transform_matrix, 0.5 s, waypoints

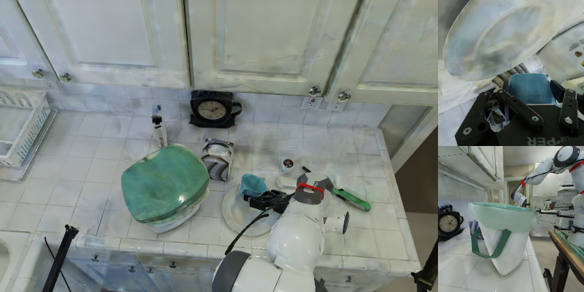R 610 12 88, 36 81 -46, -64 58 51, 78. Camera 62 32 1136, 57 10 -81, 18 -98 0
matrix: -0.676 -0.642 0.363 0.610 -0.112 0.576 0.810 0.012 -0.728 0.507 -0.461 0.088; gripper: 0.078

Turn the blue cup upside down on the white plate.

matrix: -0.930 0.114 0.350 0.597 0.367 0.362 0.857 0.022 -0.029 0.925 -0.379 0.119; gripper: 0.038
